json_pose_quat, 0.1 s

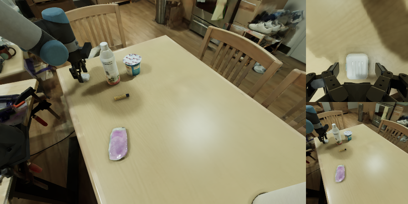R 336 256 23, 0 0 -100, -45 -89 0, 72. Camera 355 -431 530, 31 55 -78, 87 -50 0
{"arm": {"position": [0.336, 0.256, 0.023], "rotation": [0.000, -0.973, 0.232, 0.002], "gripper": 0.072}}

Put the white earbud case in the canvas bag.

{"arm": {"position": [0.336, 0.256, 0.024], "gripper": 0.031}}
